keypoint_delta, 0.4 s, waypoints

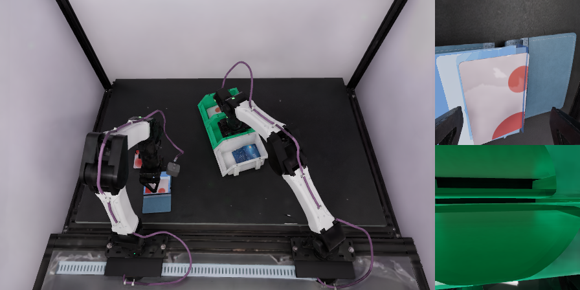R 52 945 634, 6 97 24, 94 -14 31, 71. L -249 926 395, 2 92 -40, 4 -40 -91, 68. Camera 970, -2 86 51, 100 2 0

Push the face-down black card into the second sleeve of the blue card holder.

R500500500496501499504499501 L500499494499512514499500519
